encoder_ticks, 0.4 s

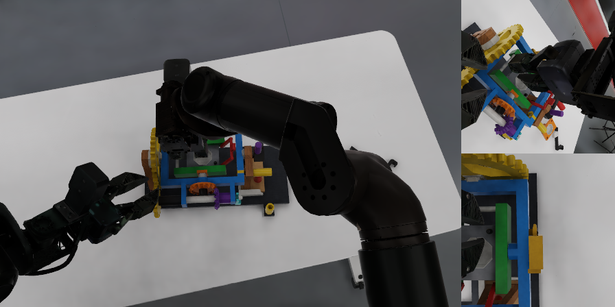R joints 73 -178 -48 -58 169 32 -57, 525 -8 150, 7 -5 -100, -14 -99 4, 18. L joints -79 69 -86 -128 83 34 6, 447 78 228, 45 -62 -64, -81 -59 0, 27. Camera 149 -28 1099, 36 -7 -93, -18 -98 0
2882,21,1504,1384,3973,2407,1403,18,1145,2838,1067,586,2990,2440,2120,27

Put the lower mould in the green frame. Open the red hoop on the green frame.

2882,21,1504,1383,3974,2405,1405,30,1145,2838,1067,586,2990,2440,2120,28
